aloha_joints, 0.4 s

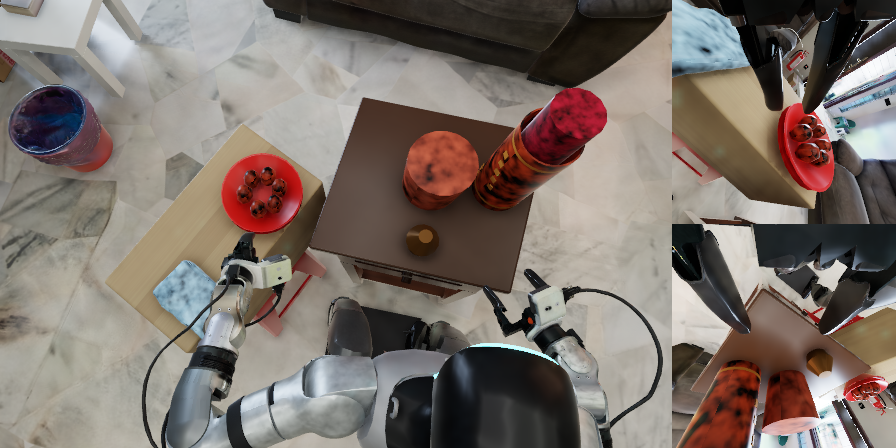R joints 30 -34 -6 -44 27 31 25, 213 -135 831, 74 50 -44, -55 83 1, 78. L joints 50 65 21 -22 19 9 -20, 194 350 813, 70 15 -70, 69 15 71, 24. Camera 55 148 1609, 26 6 -96, 20 -98 -1
[0.865, 1.127, 0.374, -0.378, 0.328, 0.153, -0.344, 0.31, 0.530, -0.592, -0.105, -0.775, 0.472, 0.542, 0.441, 0.99]

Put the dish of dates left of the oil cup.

[0.865, 1.127, 0.374, -0.378, 0.328, 0.153, -0.344, 0.31, 0.764, -0.605, -0.450, -0.794, 0.682, 0.478, 0.483, 1.00]
